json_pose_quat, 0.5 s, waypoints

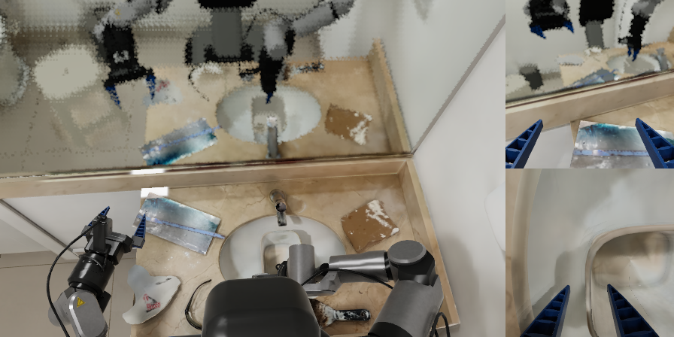R 271 -133 -25, 7 9 -99, 100 0 7, 43. L 443 311 216, 93 -26 -26, -27 -96 -1, 101. Camera 17 -22 1259, 46 -2 -89, -6 -100 -1
{"right": {"position": [0.271, -0.133, -0.025], "rotation": [0.006, -0.705, -0.707, -0.058], "gripper": 0.043}, "left": {"position": [0.443, 0.311, 0.216], "rotation": [0.079, 0.784, -0.114, 0.605], "gripper": 0.101}}

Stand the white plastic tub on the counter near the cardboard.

{"right": {"position": [0.270, -0.133, -0.034], "rotation": [0.006, -0.704, -0.707, -0.059], "gripper": 0.000}}
